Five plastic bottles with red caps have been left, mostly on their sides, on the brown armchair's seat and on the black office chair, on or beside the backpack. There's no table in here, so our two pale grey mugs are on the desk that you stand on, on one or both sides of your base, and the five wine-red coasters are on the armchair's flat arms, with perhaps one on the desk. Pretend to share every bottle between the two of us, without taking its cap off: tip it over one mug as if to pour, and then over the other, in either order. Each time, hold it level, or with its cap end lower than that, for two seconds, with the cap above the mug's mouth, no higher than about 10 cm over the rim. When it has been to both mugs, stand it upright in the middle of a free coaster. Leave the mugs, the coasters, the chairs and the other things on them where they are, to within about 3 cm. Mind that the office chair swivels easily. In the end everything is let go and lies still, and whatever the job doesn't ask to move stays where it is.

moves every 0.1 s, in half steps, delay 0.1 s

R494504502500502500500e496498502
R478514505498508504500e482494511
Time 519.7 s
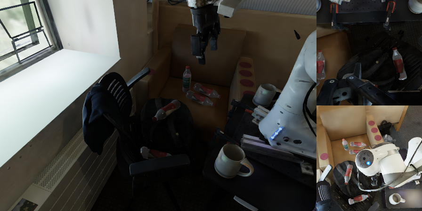C541 R544570388527596503444518419088e638477356

R452530512496518508500e461490526
R421550521495530512500e434484543
R395572531491542516500e405482562
R374594541487554517500e377484579
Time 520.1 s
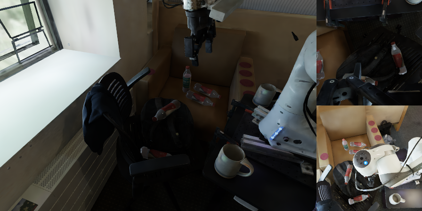C541 R540573390524597502439516422088e635476357

R356616554487566519500e352492594
R349638569487578517500e332504605
R350662585489588515500e319522614
R360684598491594512500e311542616
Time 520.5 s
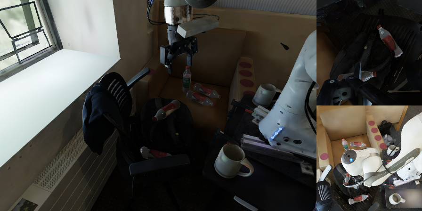C541 R520591399510599492415504447088e616475370

R377702613494600510500e309564616
R399716626498602508500e315586614
R428724639502602508500e327604610
R456726646508600506500e340618601
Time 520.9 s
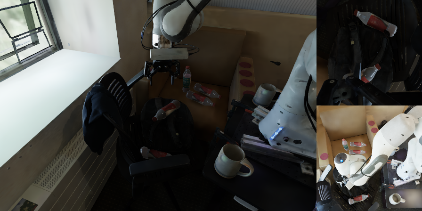C541 R506616413500599488401498487088e594480383

R484722647512596505500e356628592
R508708640514590503500e375634579
R525690627516580503500e395632569
R535664615518570503500e414622556
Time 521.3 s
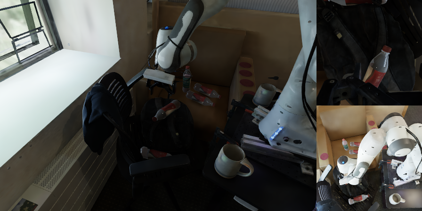C541 R505652436493600498408494540088e572498398

R536634597518558503500e434608543
R529602577514546503500e451588532
R516566553510532504500e469562519
R501534534506518504500e482536511
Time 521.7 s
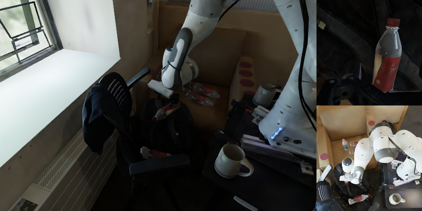C541 R513672449494599508423490563088e562513405

R493510520504510504500
R491498512502506504500
R492496510
R494496508
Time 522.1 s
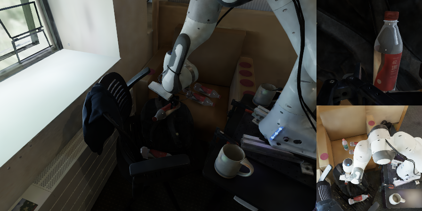C541 R513675451493599510426488566088e560517406

R494498506
R496498504
R498500504
R498500502
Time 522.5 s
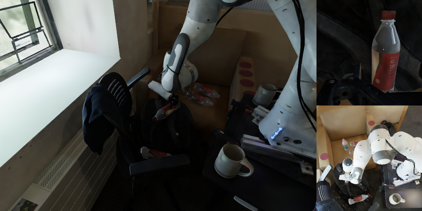C541 R512675452493599511427487567088e560517406

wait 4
R504510506
R507520514
R511544528
R516564539
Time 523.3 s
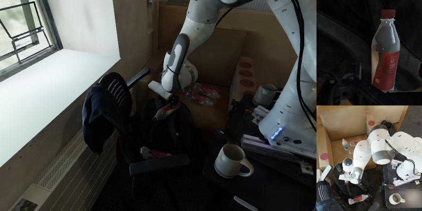C541 R513676453493599511428487568088e560518407

R512582540
R506592536
R495588526
R487582517
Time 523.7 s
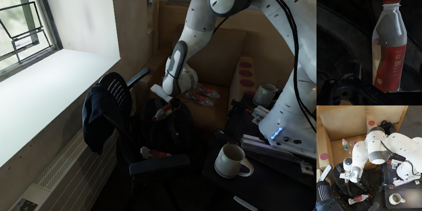C541 R516686458494599511429488569088e559526412

R484568511500494502500
R482556507500494502500
R484544507500494502500
R486536507
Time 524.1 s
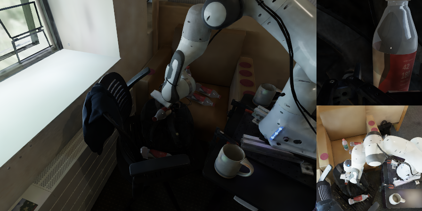C541 R516696460494599511429488569088e557536414

R488530505
R490524504
R492518502
R494514502
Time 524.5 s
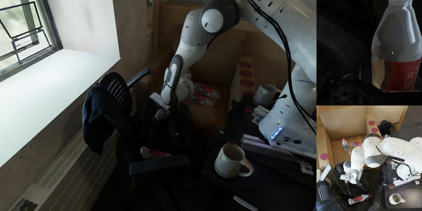C541 R515700461493599512429487569088e556540415

R494508500
R494504500
R494502498
R496500498
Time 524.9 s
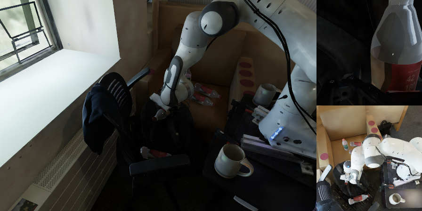C541 R514701461493599512429487569088e556541415

R496502498498496502460
R498502498498496502460
R500500500498496500460
R500500500500498500460
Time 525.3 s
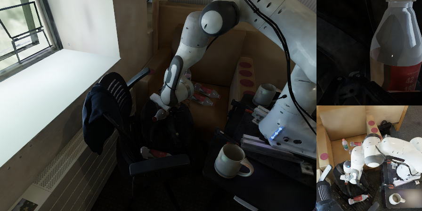C541 R514701461492599511428487568071e557542416

R500500500500498500460
R500500496500500500460
R500500496500500500460
R500500498500500500460
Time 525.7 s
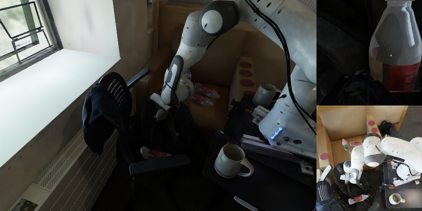C541 R514701461492599511427487567063e557541417

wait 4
R500488498
R500478498
R500448492
R499420488
R499392480
R501376474
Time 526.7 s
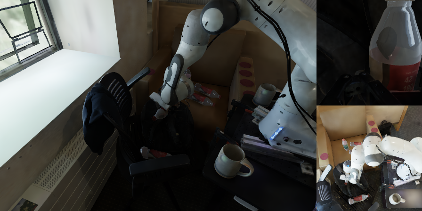C541 R513698461491599511427486567063e557539416

R505386472
R511404470
R519434477498502494490
R523456483498504492490
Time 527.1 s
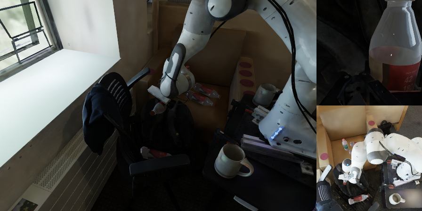C541 R510686458489599512426484566063e559529413

R524470491498506492490
R520476495498506494490
R516478495498506494490
R514478495498506496490
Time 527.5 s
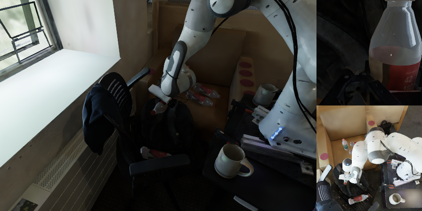C541 R511684457490599511426485565063e559526412

R510478496500506496490
R506482496
R504488496
R502496496
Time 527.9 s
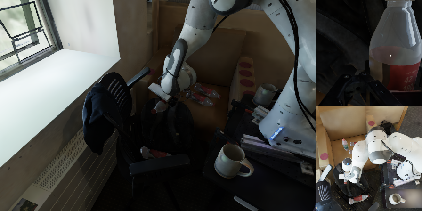C541 R513681457492599511427487567063e559523410

hold
R500506504
R498506504
R496506504
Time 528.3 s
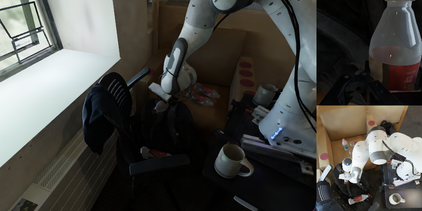C541 R513681456493599511427487568063e559522409

R496506504
R496506502
R496506504
R496506504
R496506502
R492500494498498500490e502500502
R478484465494492498490e501484488
R462458420490486496490e504458464
R450426364486478493490e509424436
R450388310481470487490e524390405
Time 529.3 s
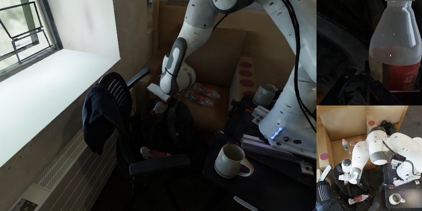C541 R510680452493599508426490566063e559520407

R470354263481464481490e545360380
R494378316487472483490e546382406
R528364303489470478490e570372401
R567356291491466472490e598366398
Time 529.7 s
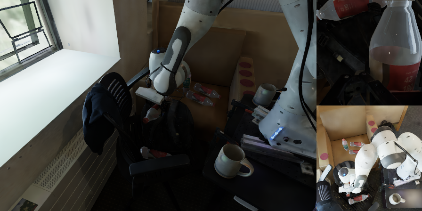C541 R501665422500600498416501554063e561508393

R569386343495472478490e585394424
R594368322499468476490e612386413
R630358316505462472490e642384414
R614386363505470476490e619410437
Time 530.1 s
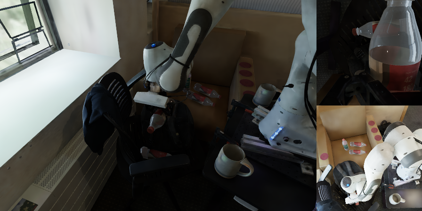C541 R506652398511599495410512541063e569495382

R640374364511466476490e648408440
R667372381517464475490e672414451
R698368395525458473490e697420463
R709368415531458477490e711430481
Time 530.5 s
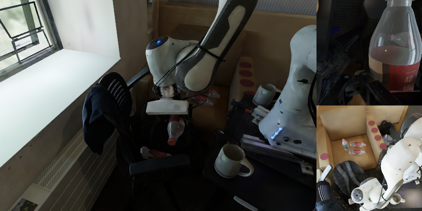C541 R526634372529596502407528523063e588483371

R702378449533460483490e712446505
R681396484534466489490e699464523
R649416512532470495490e674480537
R613438523528476501490e640492538
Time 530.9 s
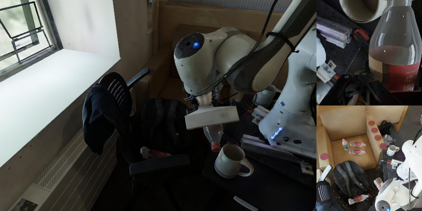C541 R554618360539589522408538509063e611475368

R573458527520484503490e604498534
R541474522512490505490e569500525
R517484519508494506490
R505488518506496506490
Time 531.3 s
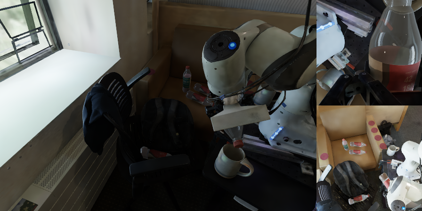C541 R566613362539587532408539506063e624474372

R501490514506496506490
R501490514506496506490
R501490514506496506490
R500492510506498504490
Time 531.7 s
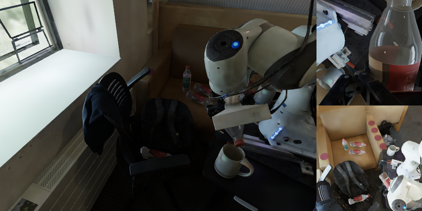C541 R566612363538587533408538505063e626474372

R502494506
R500496502
hold
hold
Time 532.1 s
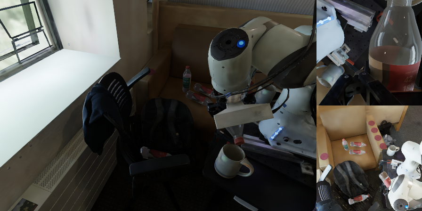C541 R566611364536587535407537505063e628474373

hold
hold
hold
hold
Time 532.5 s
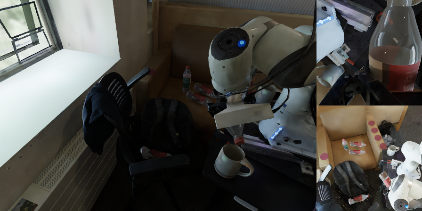C541 R566611364536587535407536505063e628474373

hold
hold
hold
hold
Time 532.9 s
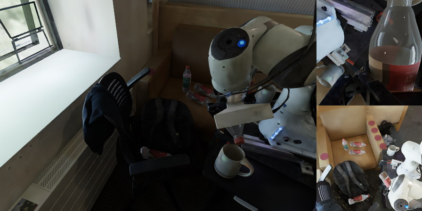C541 R566611364536587535407536505062e628474373

hold
hold
hold
hold
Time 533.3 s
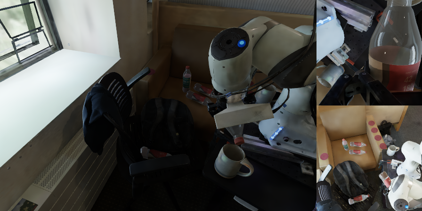C541 R566611364536586535407536505062e628474373

hold
hold
hold
hold
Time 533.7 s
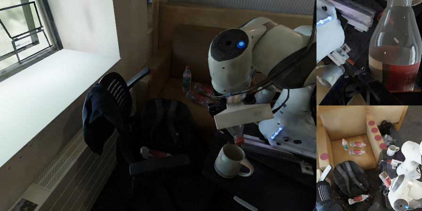C541 R567612364536586535407537506062e628474373

hold
hold
hold
hold
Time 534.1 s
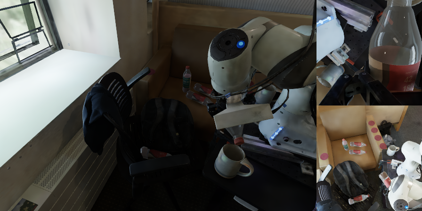C541 R566611364536586535407537505062e627474373

hold
hold
R499502518500500498490e496500500
R497510568504506490490e476500499
R502520644507512478490e444500500
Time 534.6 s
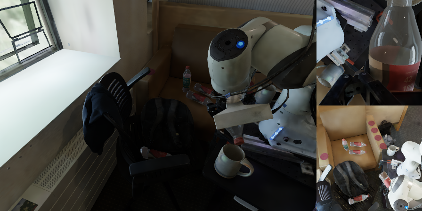C541 R566611364536586535407537506062e626474373

R524530733510520464490e408502506
R567536805510526448490e379508519
R564530735506520458490e399508518
R619526753502524448490e387516537
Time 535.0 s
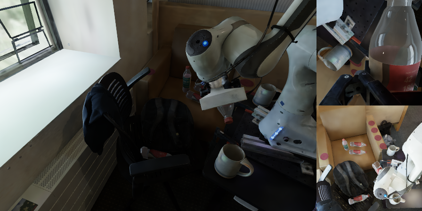C541 R571614396552577537415550517062e618474374

R684512764499526438490e386526557
R655506704498520450490e412522548
R715494709494526444490e413530566
R758476689489526438490e423536579
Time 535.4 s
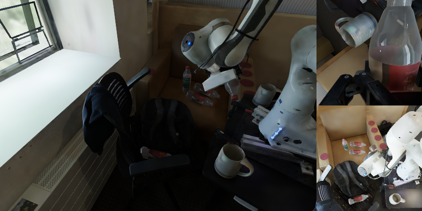C541 R593616432575560529434569529062e605477381

R706478635488518452490e445530564
R725470612484522453490e453534572
R706464581482518457490e463532566
R673464559482514463490e472526555
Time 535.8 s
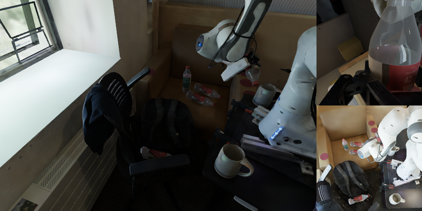C541 R623613452589542518455582534062e597480390

R614478533487510477490e482518537
R555488514489504488490
R516494505492498494490
R504496502494496496490
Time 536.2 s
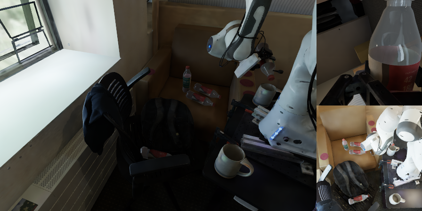C541 R644609459595529509470590533062e594484397

R504496500494498498490
R504498498494498498490
R502498498494498500490
hold
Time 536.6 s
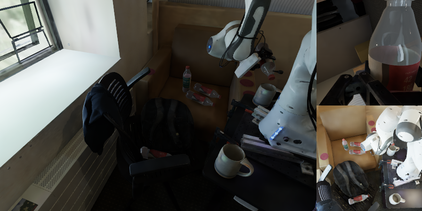C541 R644609460596528509471590531062e593484397

hold
hold
hold
hold
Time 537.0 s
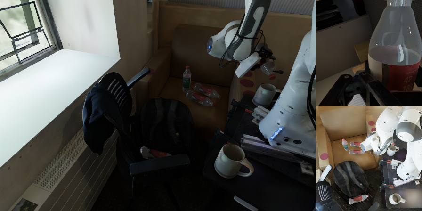C541 R644608460596528509471591530062e593484397

hold
hold
hold
hold
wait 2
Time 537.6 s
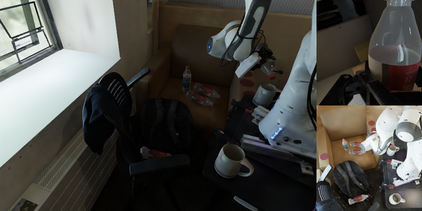C541 R645608460596528509471591530062e594484397

hold
hold
hold
hold
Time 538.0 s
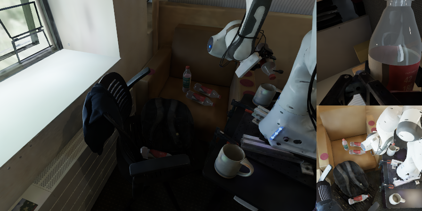C541 R645608459595528509470591530062e594484397

hold
hold
hold
hold
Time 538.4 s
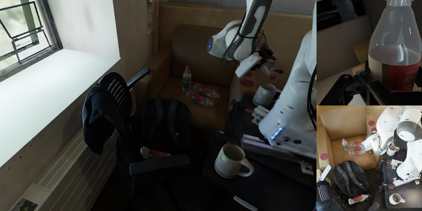C541 R645608459595529509470591530062e594484397

hold
hold
hold
hold
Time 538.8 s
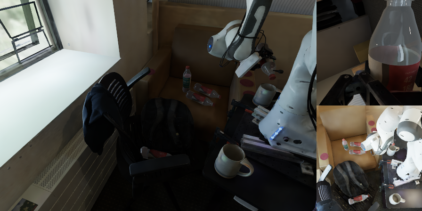C541 R645608459595529509470591530062e594484397

hold
hold
hold
hold
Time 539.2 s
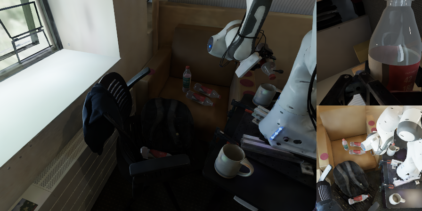C541 R645608459595529509470591530062e594484397

R503500512500498498490e492504504
R506498540496492496490e483512513
R514496583490482490490e469524525
R520494637481472485490e450540544
R530492687471464477490e431562565
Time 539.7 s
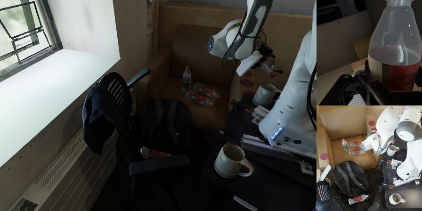C541 R645607463595527512470592527062e594484397

R542492726463456468490e418584586
R551492754452450456490e410606602
R556496770442444444490e411628616
R556506776429440431490e417650626
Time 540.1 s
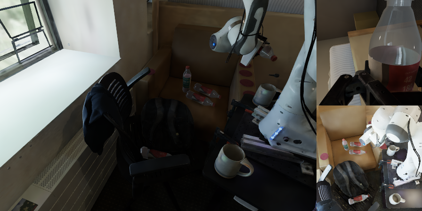C541 R650602491593519530478597507062e588490404

R541518698446456446490e436624599
R538532693439456439490e446638602
R534546693427454429490e460650602
R537562709412448416490e475668609
